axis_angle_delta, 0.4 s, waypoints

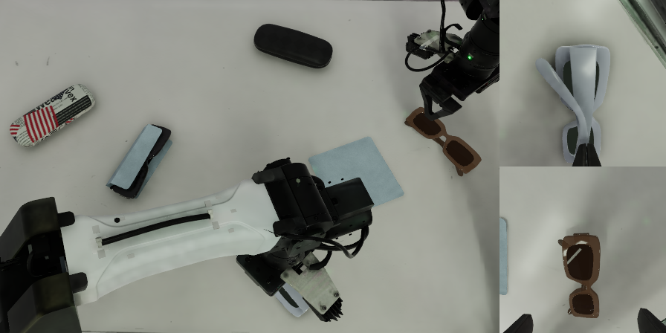R 431 -335 101, -1 0 -100, 60 -80 -1, 79. L 166 -40 53, -1 3 -100, -70 72 3, 0. Camera 2 -2 712, 45 0 -89, 0 -100 0

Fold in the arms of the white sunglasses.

right position: 0.0 0.0 0.0; gripper: 8.0
left position: 0.1 -0.2 -1.5; rotation: -0.78 -0.45 -0.42 1.0
